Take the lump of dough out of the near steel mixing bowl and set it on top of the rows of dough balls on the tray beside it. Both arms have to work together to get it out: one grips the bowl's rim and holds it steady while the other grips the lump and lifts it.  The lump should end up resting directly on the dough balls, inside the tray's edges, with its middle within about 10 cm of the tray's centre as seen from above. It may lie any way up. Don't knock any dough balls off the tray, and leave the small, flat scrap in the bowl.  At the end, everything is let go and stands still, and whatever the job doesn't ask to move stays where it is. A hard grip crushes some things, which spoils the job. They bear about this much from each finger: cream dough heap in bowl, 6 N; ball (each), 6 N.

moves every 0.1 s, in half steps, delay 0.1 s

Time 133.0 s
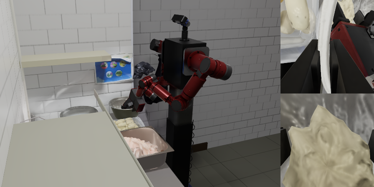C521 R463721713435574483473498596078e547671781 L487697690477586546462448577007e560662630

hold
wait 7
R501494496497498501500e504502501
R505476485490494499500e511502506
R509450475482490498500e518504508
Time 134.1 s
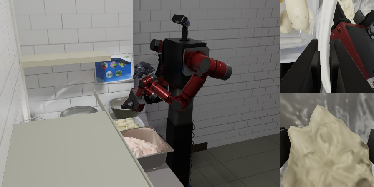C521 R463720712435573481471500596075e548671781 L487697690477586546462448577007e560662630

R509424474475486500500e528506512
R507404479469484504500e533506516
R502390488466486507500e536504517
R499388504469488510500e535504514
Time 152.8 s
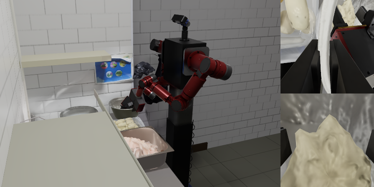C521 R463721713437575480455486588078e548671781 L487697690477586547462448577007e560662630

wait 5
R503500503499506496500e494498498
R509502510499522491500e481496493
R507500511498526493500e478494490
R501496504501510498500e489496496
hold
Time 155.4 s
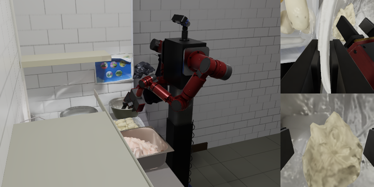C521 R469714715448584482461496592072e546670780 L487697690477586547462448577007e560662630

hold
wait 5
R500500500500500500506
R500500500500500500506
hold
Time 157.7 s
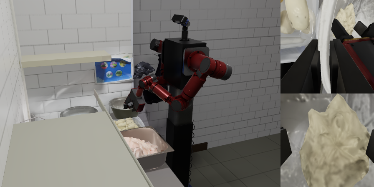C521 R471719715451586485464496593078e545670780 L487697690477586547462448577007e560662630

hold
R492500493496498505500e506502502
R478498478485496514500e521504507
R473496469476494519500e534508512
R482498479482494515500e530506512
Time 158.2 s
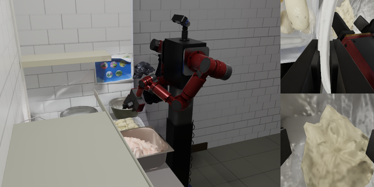C521 R468718712445580476462501592078e547671781 L487697690477586547462448577007e560662630

R496502494494498506500e514502507
hold
hold
hold
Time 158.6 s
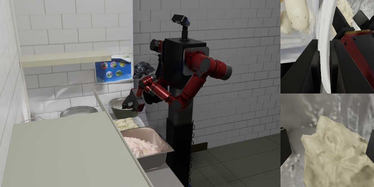C521 R466718710442576471460504592078e550671782 L487697690477586547462448577007e560662630

hold
R499500502506494502500e498500499
R497500503518478504500e491500497
R492498504524468504500e485498495
R490496503518474504500e487498495
R496496501508490503500e494500498
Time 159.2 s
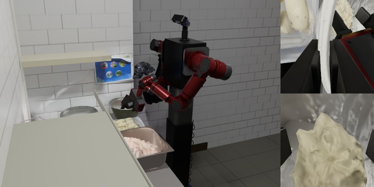C521 R465718711445578472446492584078e549671782 L487697690477586547462448577007e560662630

hold
hold
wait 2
R498508499e500500500
R498524499500498500500e504502501
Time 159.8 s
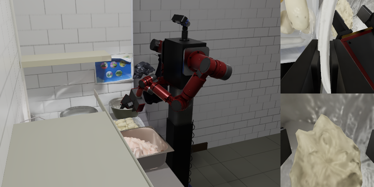C521 R465718711445578472444490582078e548671782 L487697690477586547462448577007e560662630

R500526500e506502502
R501514503e504502501
R502504501
hold
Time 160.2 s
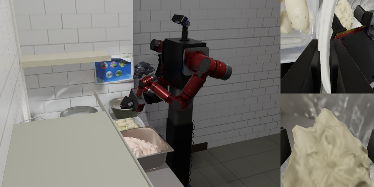C521 R465721711445578471443490582078e549671782 L487697690477586547462448577007e560662630

hold
hold
R500500500500500500494
R500500500500500500494
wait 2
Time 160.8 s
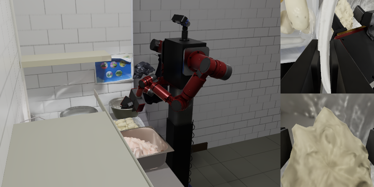C521 R465721711445578472443490582074e549671782 L487697690477586547462448577007e560662630

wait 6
R500500500500500500504
hold
hold
hold
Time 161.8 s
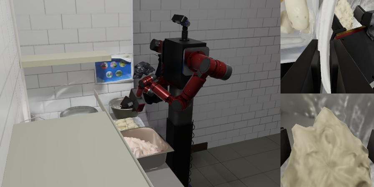C521 R465721711445578472443490582077e549671782 L487697690477586547462448577007e560662630

hold
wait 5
R500500500500500500492
R500500500500500500492
hold
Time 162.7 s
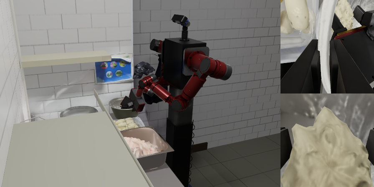C521 R465721711445578472443490582074e549671782 L487697690477586547462448577007e560662630

hold
hold
hold
R500500500500500500507
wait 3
R500500500500500500514
R500500500500500500505
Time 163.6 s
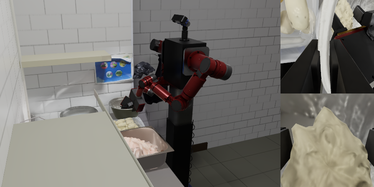C521 R465721711445578472443490582073e549671782 L487697690477586547462448577007e560662630

hold
hold
hold
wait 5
R500500500500500500493
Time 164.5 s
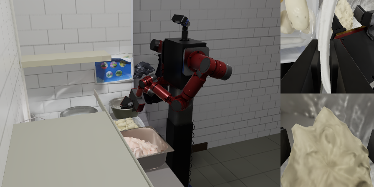C521 R465721711445578472443490582078e549671782 L487697690477586547462448577007e560662630

R500500500500500500493
hold
hold
hold
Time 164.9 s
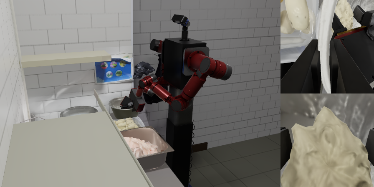C521 R465721711445578472443490582073e549671782 L487697690477586547462448577007e560662630

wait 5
R500498500e500500500
R500494500e500500500
R500492500e498500499
R500494500e499500502
hold
hold
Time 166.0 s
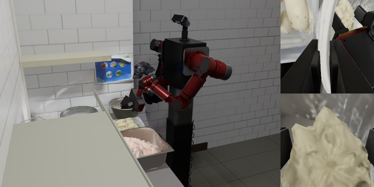C521 R465720711445578472443490582073e549671782 L487697690477586547462448577007e560662630

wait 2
R499490496497500501500e504500501
R497462484485498505500e511502504
R494426475473498510500e524504510
R493400477464500513500e532504511
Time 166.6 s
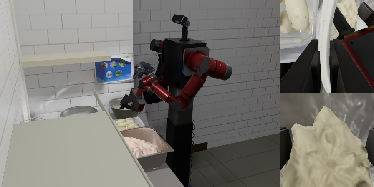C521 R464714708443574465443494582073e550671782 L487697690477586547462448577007e560662630

R491378482458500517500e540502514
R492372499460502518500e540502514
R492378512464504517500e535500514
R494400517472504514500e528500510
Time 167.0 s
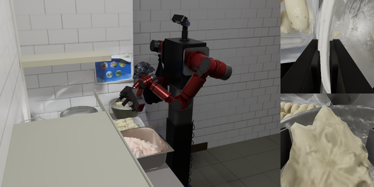C521 R462688706434553447443511581073e557672785 L487697690477586547462448577007e560662630

R497440516482504509500e517500506
R498478506492502504500e508500503
hold
hold
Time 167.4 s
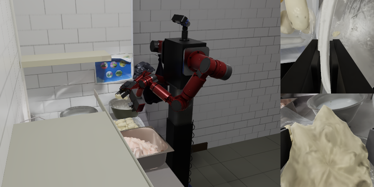C521 R461677708430543443444517581073e561672786 L487697690477586547462448577007e560662630

hold
hold
L500500500500500500529
L500500500500500500529
L500500500500500500516
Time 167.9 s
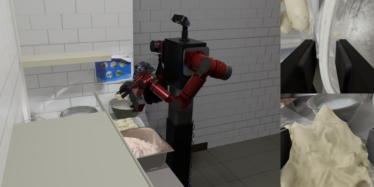C521 R461677708430543443444517581073e561672786 L487697690477586547462448577028e560662630

hold
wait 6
L500494494e497498497
L503474473501498496500e494494487
L508448448505496493500e490490475
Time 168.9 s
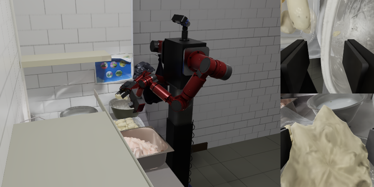C521 R461677708430543443444517581073e561672786 L488697690477586546462448577036e560662629

L513426426507496492500e487488464
L519410409506496494500e486484455
L527398399e485480450
L537394394e486478449
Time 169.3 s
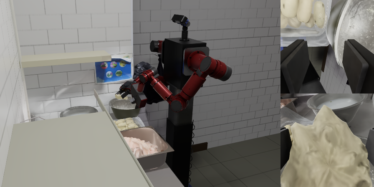C521 R461677708430543443444517581073e561672786 L493680672482585550457448574037e557659621

L544400392501502504500e488476449
L544412399497504508500e491478454
L542430411492502510500e492478461
L534448433492500510500e495484471
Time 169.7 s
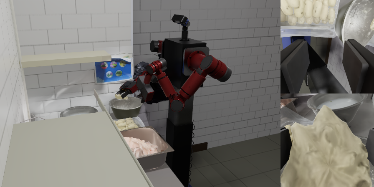C521 R461677708430543443444517581073e561672786 L503660651481585549459448575037e555655612

L520470460496500505500e498490482
L508488484e498496493
L501498496
hold
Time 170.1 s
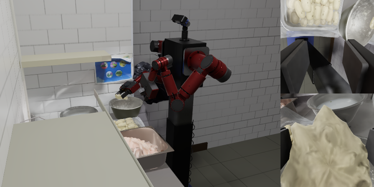C521 R461677708430543443444517581073e561672786 L506655644478586546461449577037e554653608

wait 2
R502500488501498503500e496500499
R508496454503490510500e486500493
R516494412503480516500e472500488
R526498384505472521500e463498485
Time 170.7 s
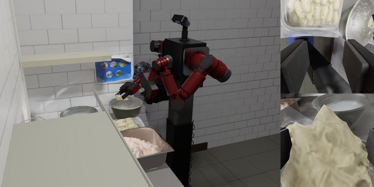C521 R463677701432540439438513578073e559672785 L506655644478586546461449577037e554653608

R538504371508466526500e457496483
R547512372507464528500e455494482
R548524386508464526500e457494483
R544530410509470522500e461492484
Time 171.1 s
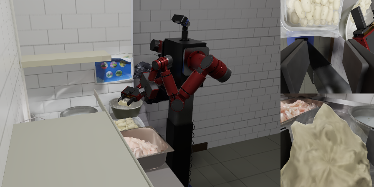C521 R471678674442531425420496560073e551671782 L506655644478586546461449577037e554653608

R535528436509476516500e469492487
R521520463506486508500e482496492
R506506487502496505500e492498497
hold
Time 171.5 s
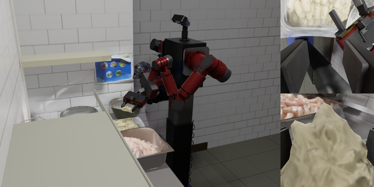C521 R477683663451530418413486547073e545670780 L506655644478586546461449577037e554653608

hold
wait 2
R498508499503498503500e497500501
R497528497511494517500e494500500
R498550495522490529500e494498498
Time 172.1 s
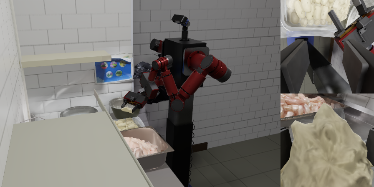C521 R478684662451530418413483546073e545670780 L506655644478586546461449577037e554653608

R504566495527486533500e493498495
R511562493526484530500e495498496
R510544497519488519500e497498497
R504518499508494507500e498500499
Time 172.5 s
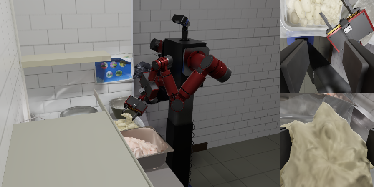C521 R479697661452534419416455531073e543669779 L506655644478586546461449577037e554653608

hold
hold
hold
hold
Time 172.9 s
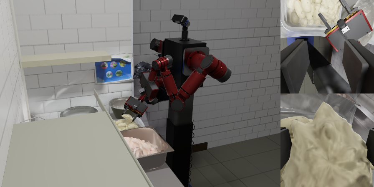C521 R479698661453535419416453529073e543669779 L506655644478586546461449577037e554653608

R500500500500500500505
R500500500500500500505
hold
hold
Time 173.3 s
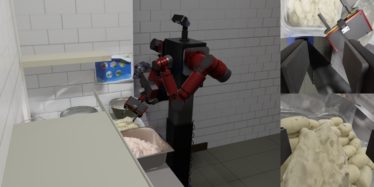C521 R479698661453535419416453529078e543669779 L506655644478586546461449577037e554653608

hold
hold
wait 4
R500492500495502496500e506500500
R501470504481508483500e518504504
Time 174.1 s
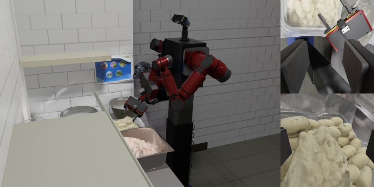C521 R479698661453534419416454529078e544669779 L506655644478586546461449577037e554653608

R497442514464514469500e528508512
R493422527455518459500e536510517
R483414543448520454500e544510520
R476412555446520456500e546508520
